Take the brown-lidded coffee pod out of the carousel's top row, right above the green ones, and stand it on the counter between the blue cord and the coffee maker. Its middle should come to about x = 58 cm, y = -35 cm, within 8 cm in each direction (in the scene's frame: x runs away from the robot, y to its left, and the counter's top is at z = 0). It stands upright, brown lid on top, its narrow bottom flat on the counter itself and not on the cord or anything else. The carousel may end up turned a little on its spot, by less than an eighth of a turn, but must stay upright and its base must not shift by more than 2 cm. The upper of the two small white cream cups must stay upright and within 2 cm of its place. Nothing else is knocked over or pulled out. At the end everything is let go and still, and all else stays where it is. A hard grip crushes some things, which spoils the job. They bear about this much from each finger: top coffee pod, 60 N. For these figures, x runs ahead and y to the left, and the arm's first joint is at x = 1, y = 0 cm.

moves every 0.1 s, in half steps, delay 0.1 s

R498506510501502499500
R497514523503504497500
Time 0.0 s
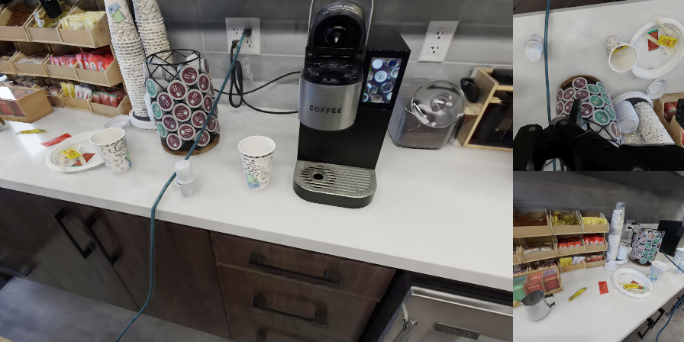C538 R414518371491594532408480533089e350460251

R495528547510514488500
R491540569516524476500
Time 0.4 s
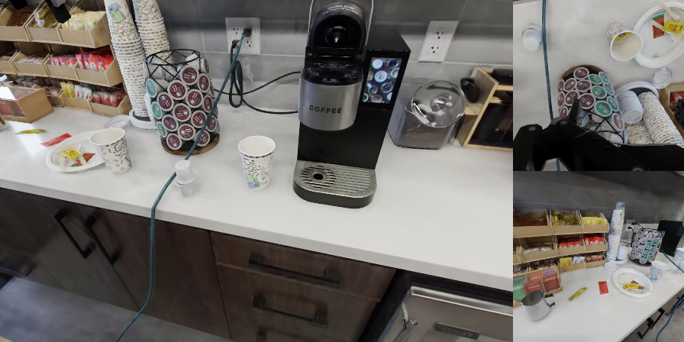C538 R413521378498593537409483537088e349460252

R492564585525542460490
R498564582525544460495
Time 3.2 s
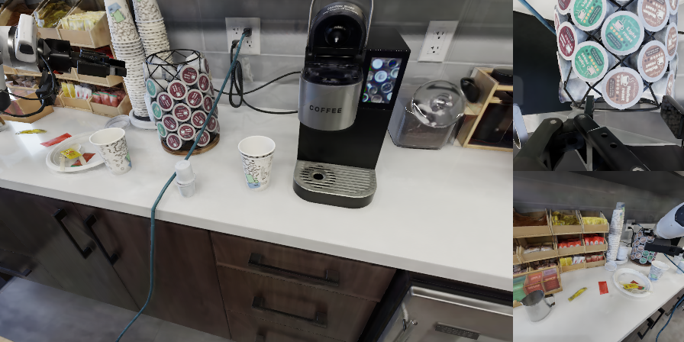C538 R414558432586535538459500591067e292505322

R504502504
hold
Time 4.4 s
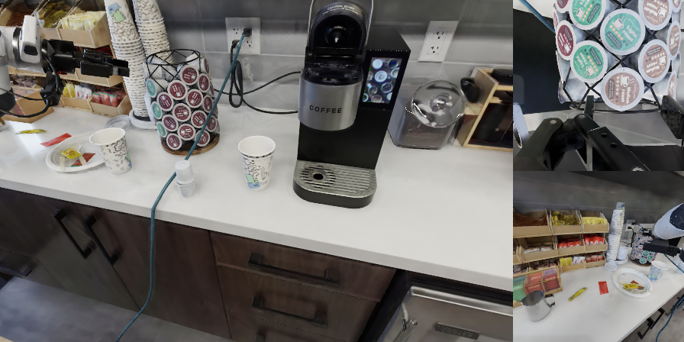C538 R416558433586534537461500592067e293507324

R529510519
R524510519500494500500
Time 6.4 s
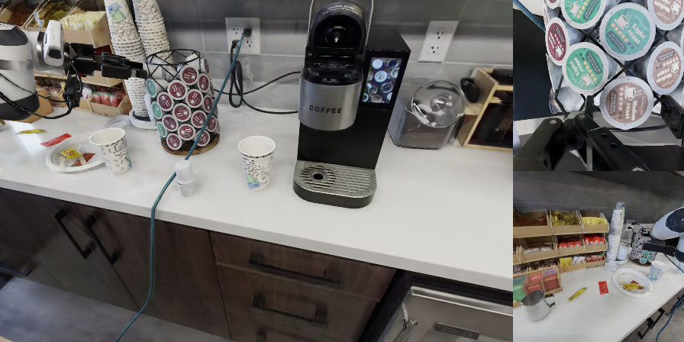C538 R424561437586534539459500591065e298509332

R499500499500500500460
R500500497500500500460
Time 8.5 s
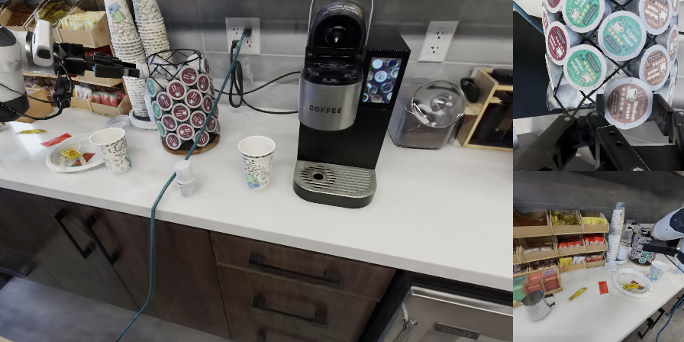C538 R417560436585534541456500590049e294509327

R445474442497506506490
R461474424496508510490
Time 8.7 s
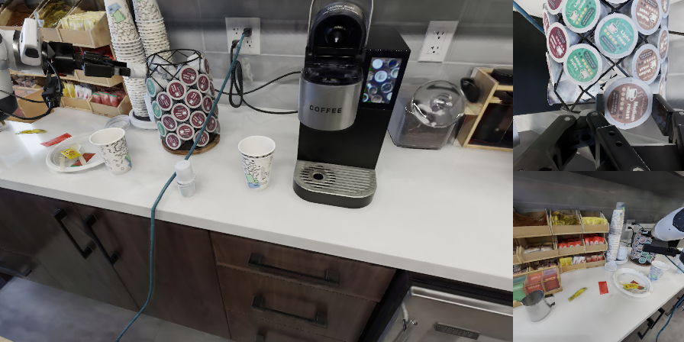C538 R412558434585533542456500590049e291508323

R500482401492512524490
R528492388489514538490
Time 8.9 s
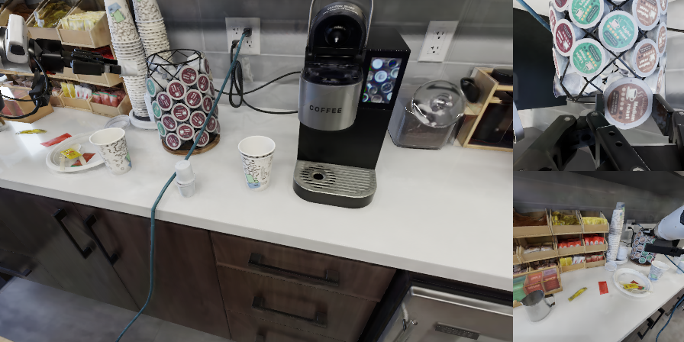C538 R410556431585533542456500590049e289508319

R560506380486516555490
R577520377484516570490
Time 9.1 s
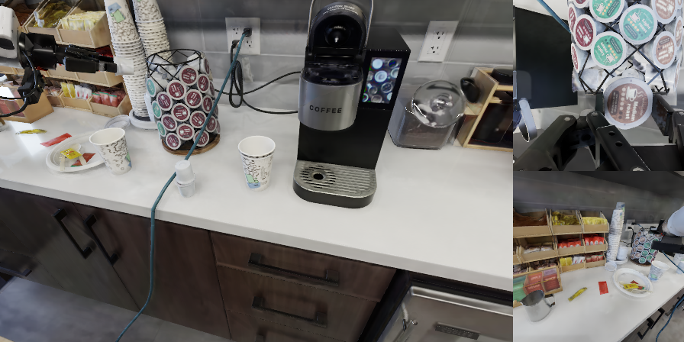C538 R411553425585535539459499591049e289503315

R591538386481514582490
R593554398479512589490
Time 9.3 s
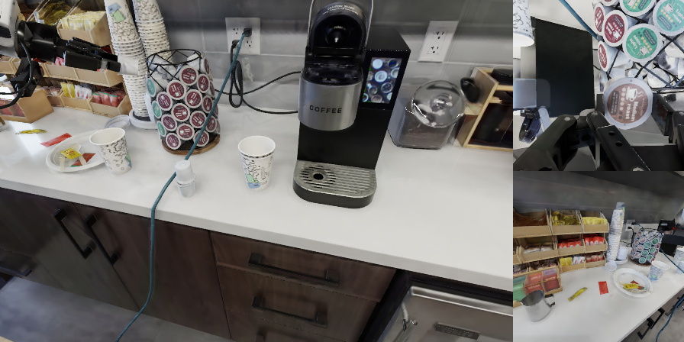C538 R418550416583543535463497593049e294492312

R597570416481510593490
R598578432482508594490
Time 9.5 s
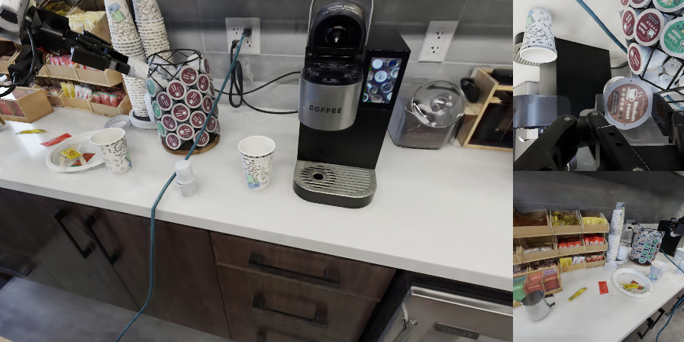C538 R429549405575560527470494595049e310475307

R600578454483508593490
R605572472486508590490
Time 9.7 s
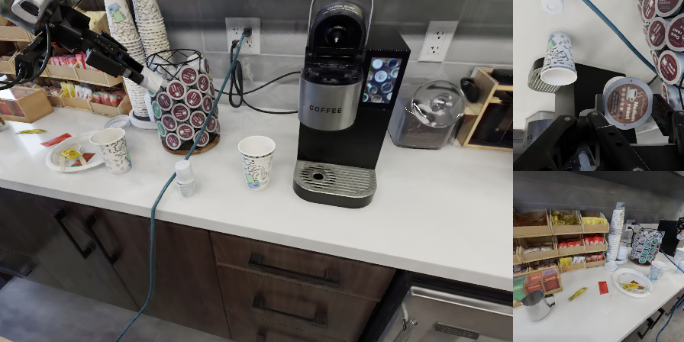C538 R436552399567571523474493596049e323466304

R608574483486508587490
R615572487489508585490
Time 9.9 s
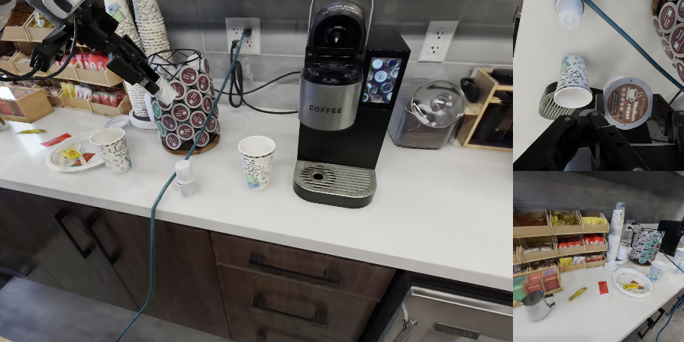C538 R447557394549586517481492598049e346459300

R612586490489510582490
R609604493491510580490
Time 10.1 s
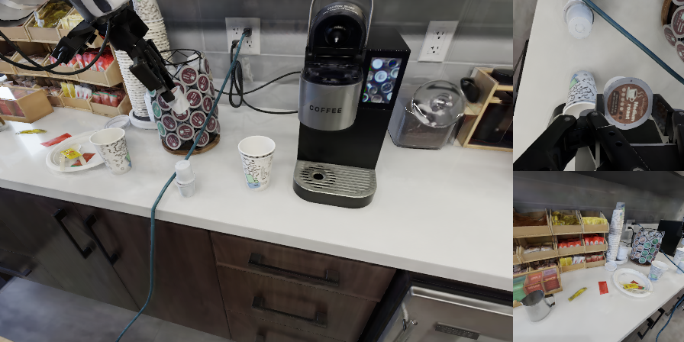C538 R455561391533594513486492599049e365458296

R581638501489510579490
R551664510488510577490
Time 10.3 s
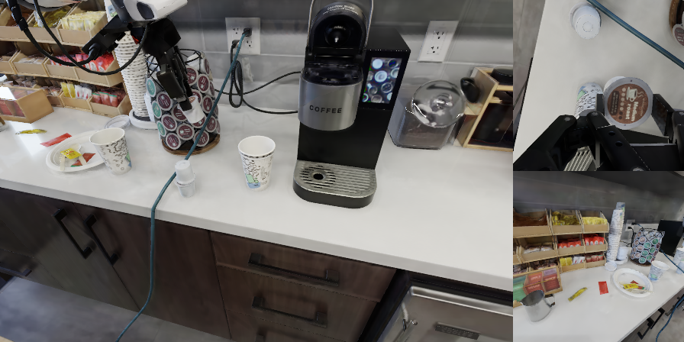C538 R463566389516598511491491599049e384463292

R526682516489508561490
R514686517488504542490
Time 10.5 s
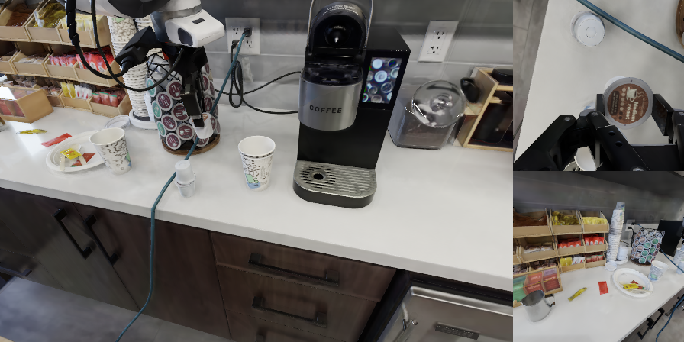C538 R467577389499600510495490599049e400471292

R508666512489500524490
R504640504488500514490
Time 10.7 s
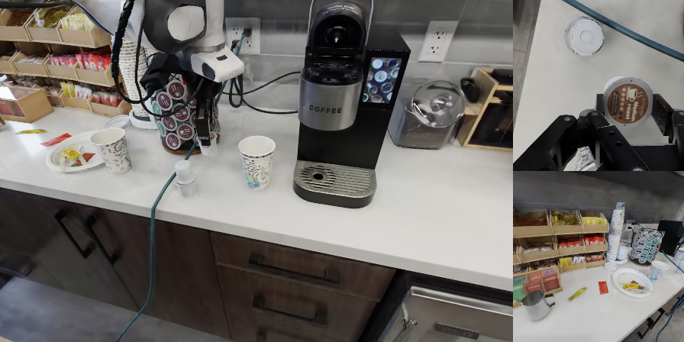C538 R468590390488599509498490599049e410480293

R506604500490500504490
R510580499492500500490
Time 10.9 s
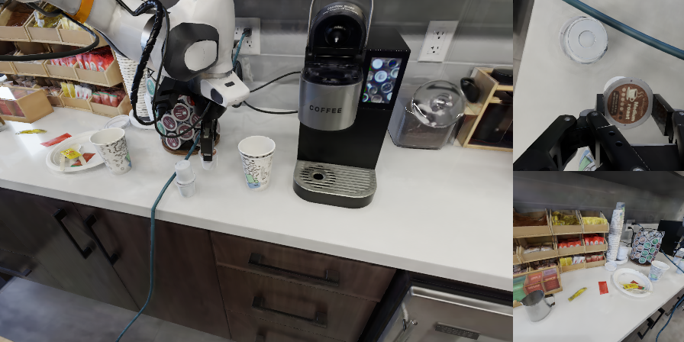C538 R467601391484598508498491600049e415486295

R509560497492500497490
R507548496492500497490
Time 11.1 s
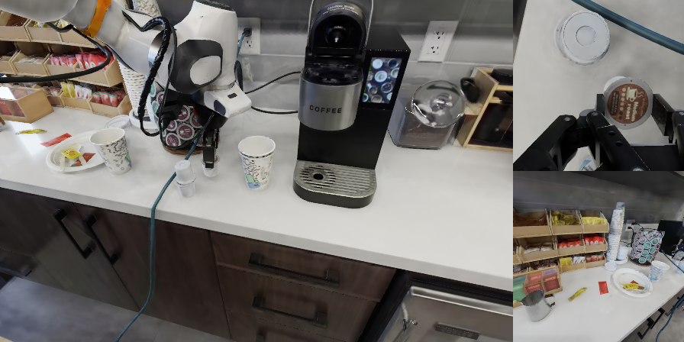C538 R468605391483598508497491600049e417488297

R507538496492500497490
R506532494492500497490
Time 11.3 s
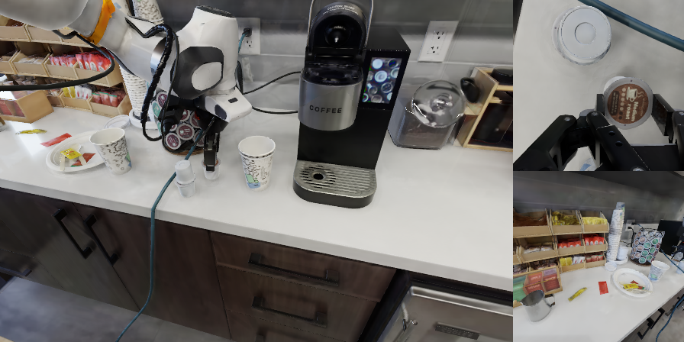C538 R468607391483598508497491600049e417489297

R507526493493500498490
R507524493493502498490
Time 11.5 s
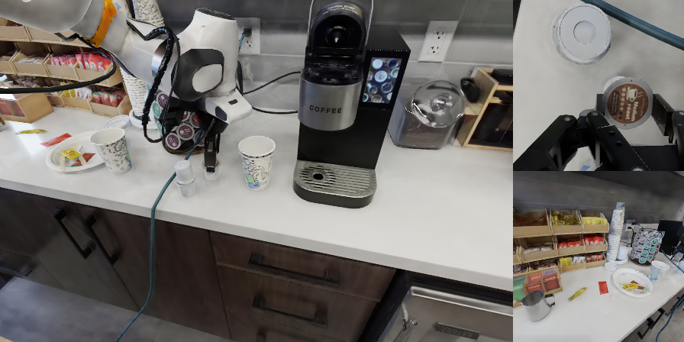C538 R468608391483598508497491600049e418490298

R506522492493502498490
R504522493493500498490
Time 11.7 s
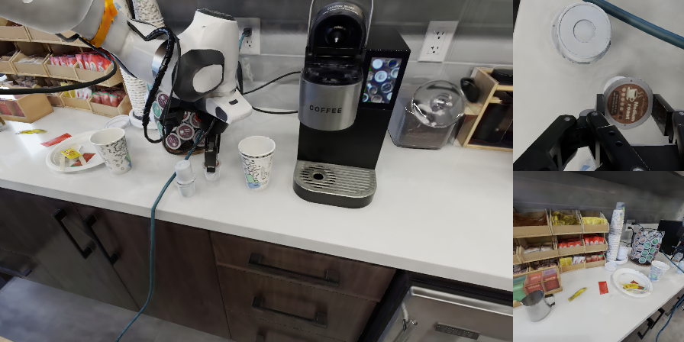C538 R468608391483598508497491600049e418490298

R503522492493500498490
R503520494493502498490
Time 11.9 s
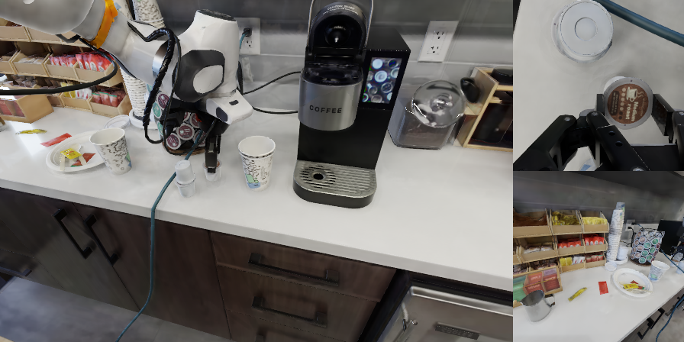C538 R468609391484598508497491600049e418490298

R500514497494502500490
R500506497
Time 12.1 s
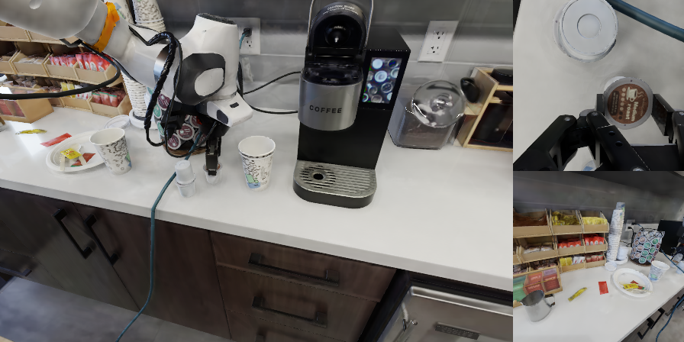C538 R469610391484599507497493600049e418491298

R499500499
R499496496
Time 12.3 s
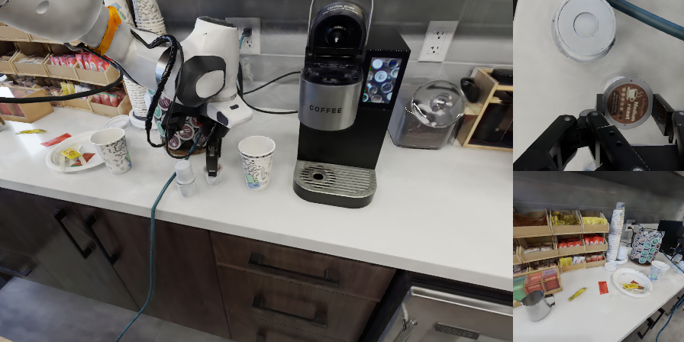C538 R469612391484599506497493600049e419492299

R500496494
R497496494
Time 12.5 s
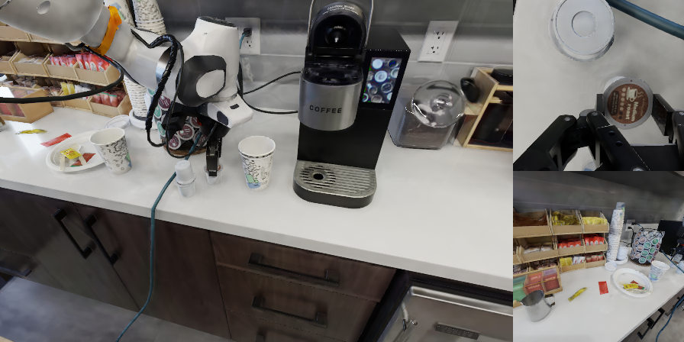C538 R469611391484599506497494600049e419492299

R499496496
R497498497
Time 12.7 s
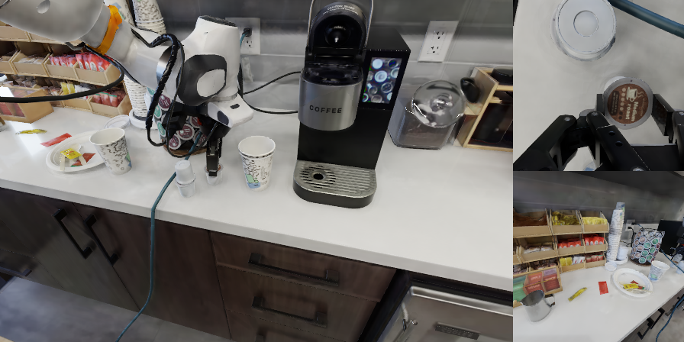C538 R469611391484599505498494600049e419492299

R497498497
hold
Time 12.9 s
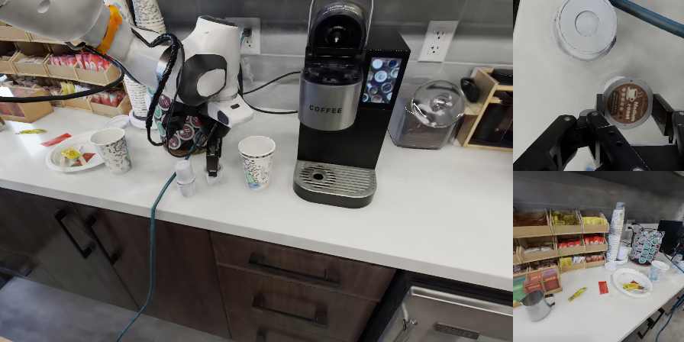C538 R469611390484599505498494600049e419492299

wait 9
R497498500500500500517
R497498500500500500517
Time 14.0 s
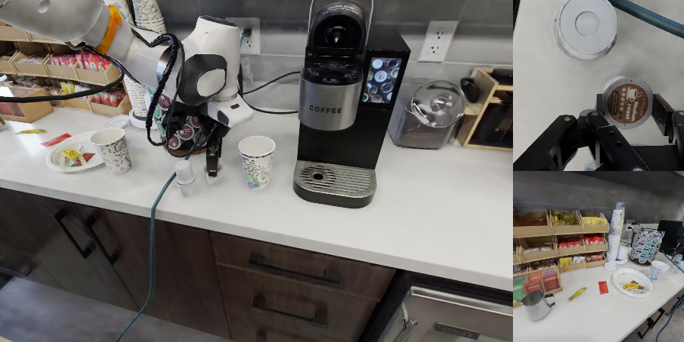C538 R469611390484599505498494600049e419492299

R497498500500500500517
R499498499500500500511
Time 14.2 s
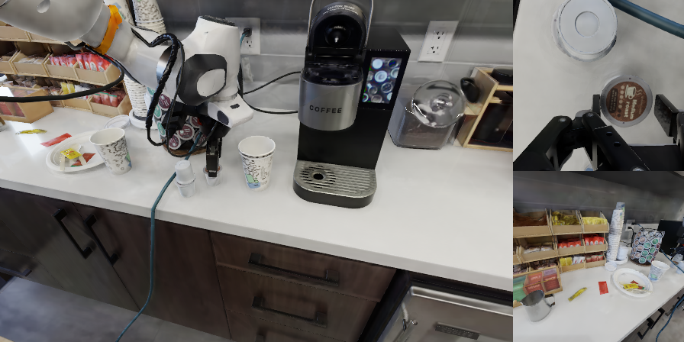C538 R469611391484599505497494600056e419492299

hold
hold
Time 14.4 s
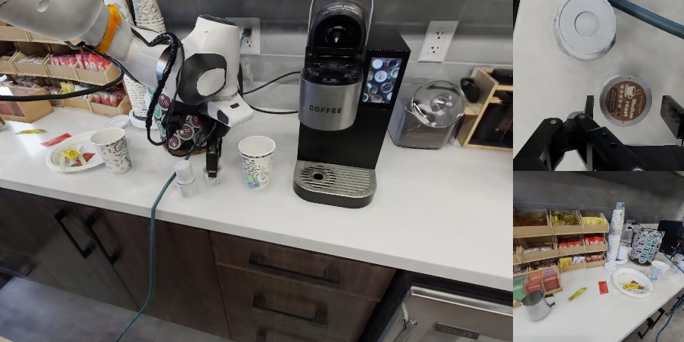C538 R469611391484599505497494600067e419492299

hold
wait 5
R500490500500500500512
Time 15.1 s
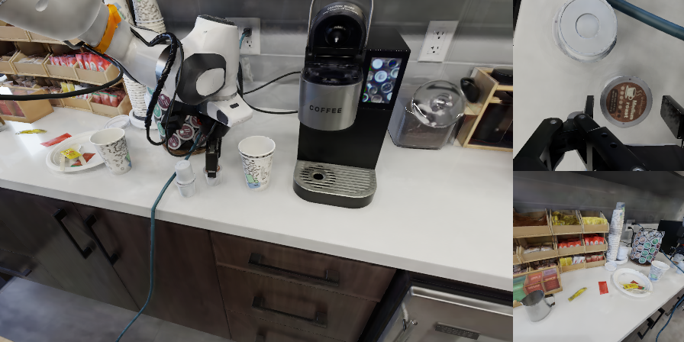C538 R469611390484599505497495600067e419492299

R500480500500500500512
R500450500500500500519
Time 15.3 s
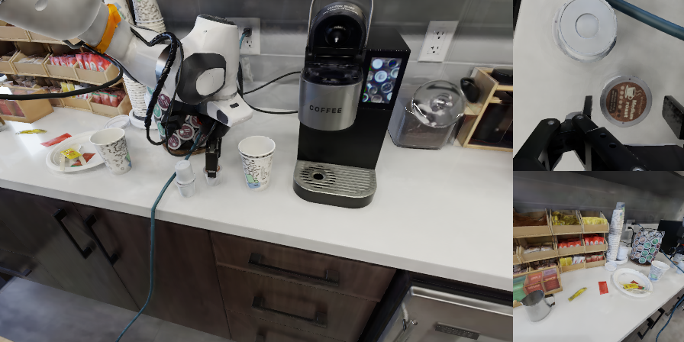C538 R469611390484599505497495600074e418491299

R499424499500500500510
R497404500500498500508
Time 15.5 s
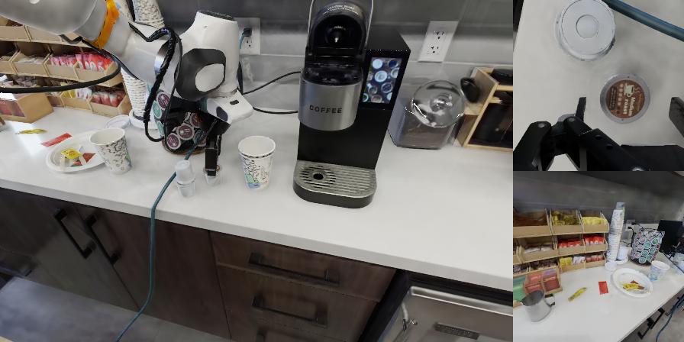C538 R469608390484599505498495600084e417490299

R497394500
R497412500
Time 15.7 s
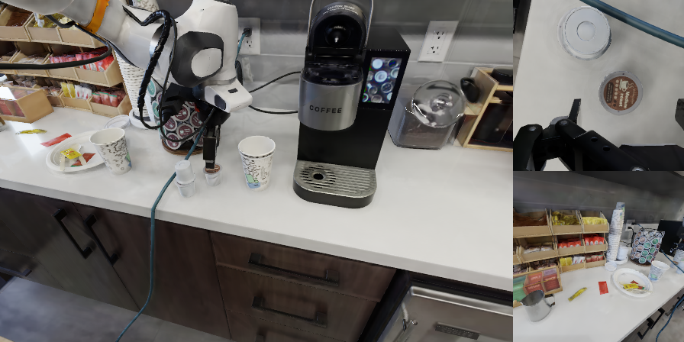C538 R469601390485599504499495600088e415487299

R500434500
R500464500
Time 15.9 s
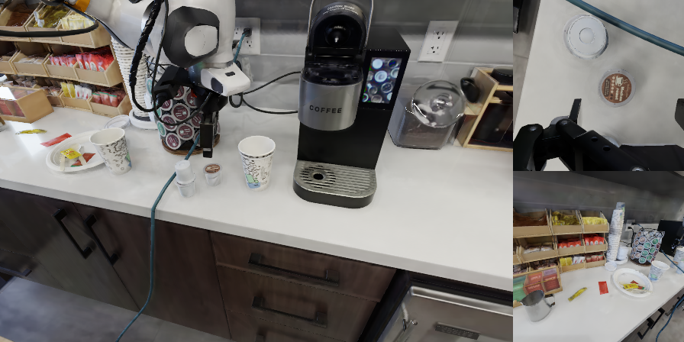C538 R468594390485599504499496600088e412483298

R501486501
R500498503504498504500
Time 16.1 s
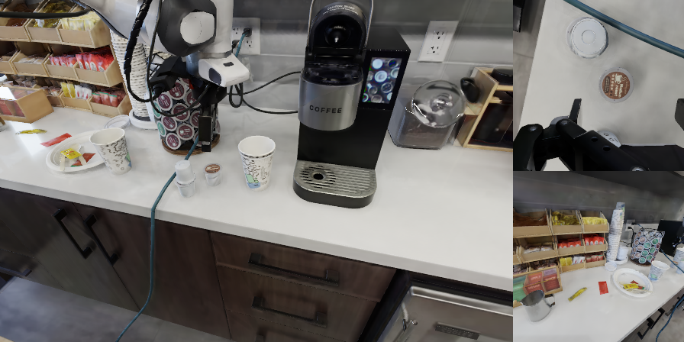C538 R468591390486599503499497600088e410482298

R501502504504498504500
R501502504504496504500
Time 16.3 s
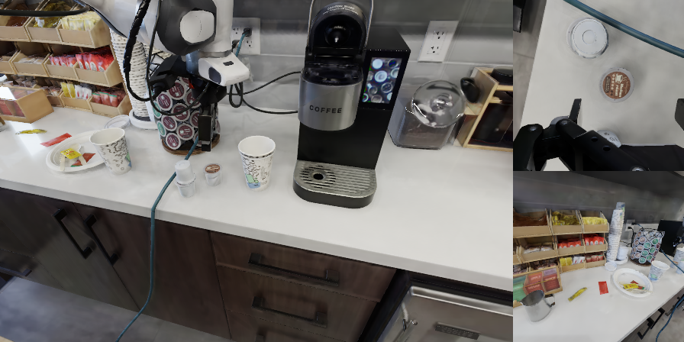C538 R468591390486599503499497600088e410481298

R501502504504496504500
R501502507
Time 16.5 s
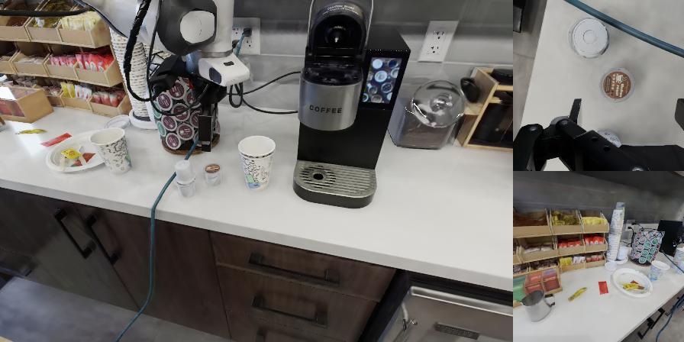C538 R469591390486599503498496600088e410481298

R501502507
R501504507
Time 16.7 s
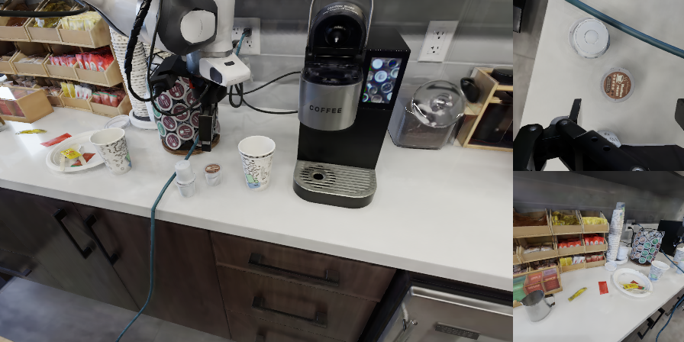C538 R468591389485599504498496600088e411481297

R501504507
R503502506
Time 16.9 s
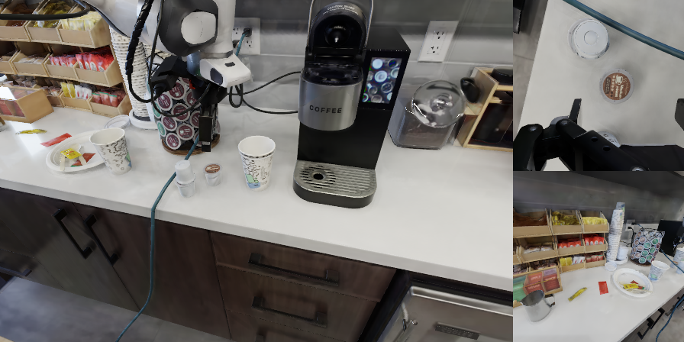C538 R468591390484599504497495600088e411482297

R504500507
R506498506
